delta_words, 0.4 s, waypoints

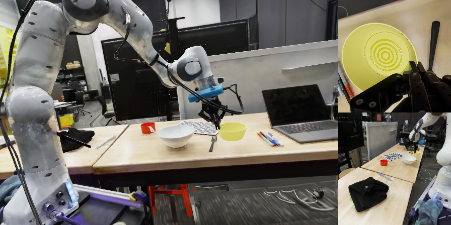R 179 276 814, 21 97 -9, -91 22 34, 5. Camera 367, -3 23 97, 99 12 0

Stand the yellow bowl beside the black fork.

R right 20 down 37 away 5 tipaway 1 ccw 1 tipright 1 close 5
